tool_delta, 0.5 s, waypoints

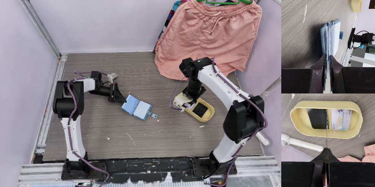R 263 762 413, 11 99 -9, -70 14 70, 0. L -105 870 452, 93 38 2, 38 -92 -14, 5. Camera 904, -1 87 49, 100 1 0

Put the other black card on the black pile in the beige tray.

R491463516522502495499 L500500500500500500495
